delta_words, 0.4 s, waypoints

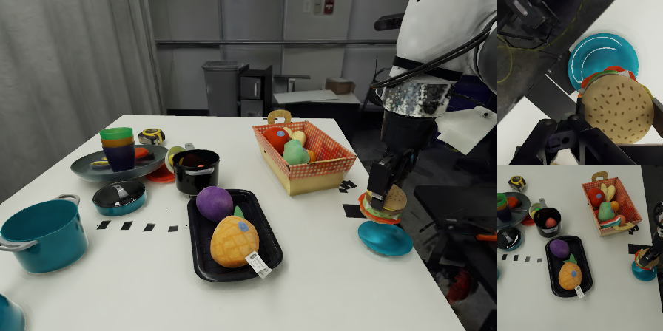R 254 303 428, 0 100 0, -75 0 -67, 64. Camera 399, 0 48 88, 100 0 0

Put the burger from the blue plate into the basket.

R left 2 up 42 away 14 ccw 3 close 40
